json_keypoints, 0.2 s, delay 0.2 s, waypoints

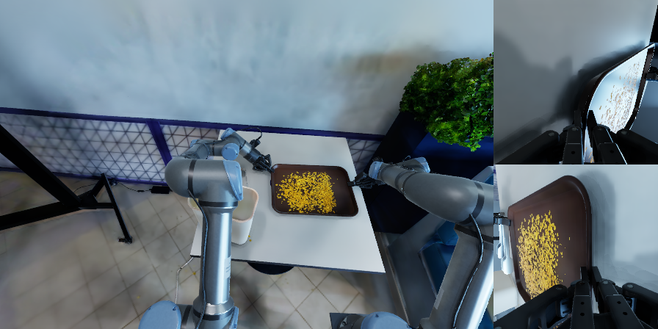R 640 -435 768, 8 78 -61, 1 -62 -79, 7. L 711 -33 768, -21 -77 -61, 0 -62 78, 9. Camera -61 75 1702, 65 2 -76, 4 -100 1
{"right": {"points": [630.4, -529.6, 841.5, 639.4, -427.0, 778.4, 639.7, -443.8, 757.1]}, "left": {"points": [735.7, 59.2, 841.0, 710.9, -41.7, 779.1, 710.8, -23.6, 756.5]}}

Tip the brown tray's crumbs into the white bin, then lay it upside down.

{"right": {"points": [631.8, -530.9, 843.8, 639.6, -430.3, 778.2, 639.7, -442.8, 762.1]}, "left": {"points": [736.4, 60.5, 843.1, 711.6, -38.4, 779.0, 711.5, -25.8, 762.9]}}
